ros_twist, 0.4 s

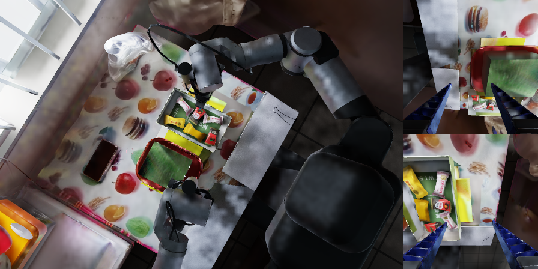R 424 -182 201, 0 0 -100, 5 -100 0, 96. L 303 144 249, -1 0 -100, 100 8 -1, 84. Camera 330 31 1302, 4 -6 -100, -86 -51 0

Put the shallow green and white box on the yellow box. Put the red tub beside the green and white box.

right_twist: {linear: {x: -0.001, y: -0.006, z: 0.003}, angular: {x: 0.00, y: 0.00, z: -0.01}}
right_gripper: {position: 0.103}
left_twist: {linear: {x: 0.000, y: 0.015, z: 0.009}, angular: {x: 0.00, y: 0.00, z: -0.01}}
left_gripper: {position: 0.103}
